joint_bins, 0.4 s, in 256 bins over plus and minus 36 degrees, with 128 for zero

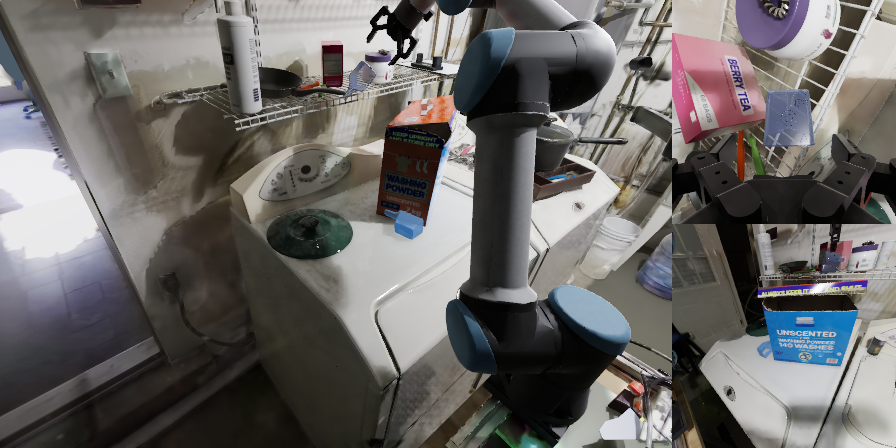R joints -216 -60 44 -97 -59 33, 768 -243 424, 58 21 -79, -70 -38 -61, 85. Camera -19 537 558, 64 -51 -57, -61 -79 2

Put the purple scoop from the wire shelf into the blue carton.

129 129 135 120 130 128 255
